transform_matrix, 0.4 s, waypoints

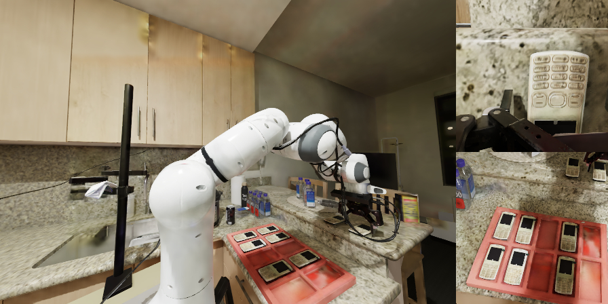R 735 -219 135, 0 0 -100, 29 96 0, 86. Camera -126 -287 467, 65 76 5, 76 -65 -1
matrix: -0.956 0.292 -0.004 0.735 0.292 0.956 0.002 -0.219 0.004 0.000 -1.000 0.135; gripper: 0.086

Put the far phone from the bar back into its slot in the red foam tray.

matrix: -0.959 0.284 -0.004 0.735 0.284 0.959 -0.002 -0.220 0.004 -0.003 -1.000 0.135; gripper: 0.082
